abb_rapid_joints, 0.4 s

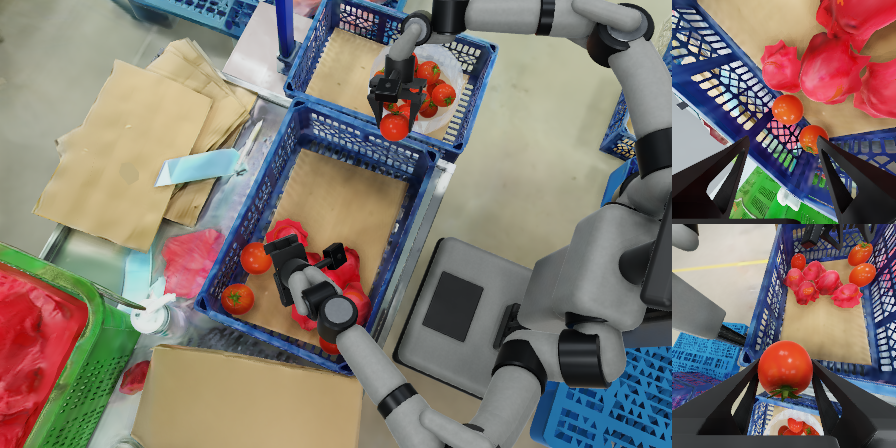R joints -80 54 -69 -80 48 7 -88, 445 -144 450, -27 68 -68, 96 17 -21, 60. L joints 38 136 64 -115 15 -5 -41, 552 197 377, 54 -15 -83, -57 66 -49, 82. Camera 366 327 1448, 10 -23 -97, -92 -40 0
T_ROB_R: MoveAbsJ [-80.2,54.3,-68.5,-80.2,47.8,6.8,-88.2], vmax, fine, tool0;
T_ROB_R: g_MoveTo 59.5;
T_ROB_L: MoveAbsJ [37.8,136.1,63.8,-115.1,15.4,-4.5,-41.0], vmax, fine, tool0;
T_ROB_L: g_MoveTo 82.1;

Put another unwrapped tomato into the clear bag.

T_ROB_R: MoveAbsJ [-81.4,63.5,-73.3,-80.9,25.9,-11.9,-85.0], vmax, fine, tool0;
T_ROB_R: g_MoveTo 56.9;
T_ROB_L: MoveAbsJ [43.3,149.9,63.9,-108.9,11.5,1.5,-39.0], vmax, fine, tool0;
T_ROB_L: g_MoveTo 83.9;
